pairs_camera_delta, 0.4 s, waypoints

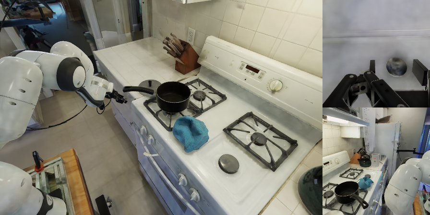R -271 -58 1159, 55 29 78, -56 -57 60, 60. Camera 634, 0 -72 -70

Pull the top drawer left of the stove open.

position x=-3 y=-1 z=+1 rotation rx=+0.1 ry=-1.8 rz=+0.5 grip=+1
